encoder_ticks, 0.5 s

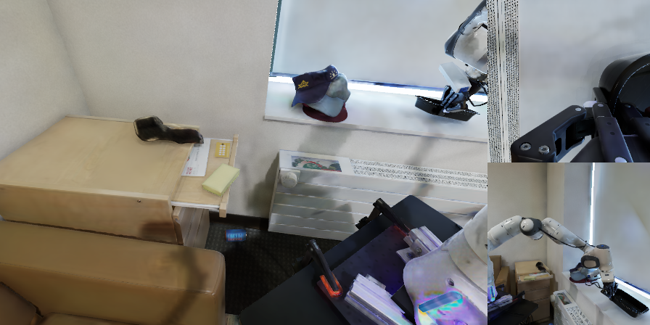R joints -54 58 -18 -72 35 139 37, 350 -729 97, 24 -16 -96, 78 -56 29, 9. Camera 61 409 485, 63 -45 -63, -53 -84 6
1438,2708,1845,1229,2448,3627,2467,9

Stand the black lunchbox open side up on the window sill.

1441,2743,1838,1250,2443,3626,2484,0
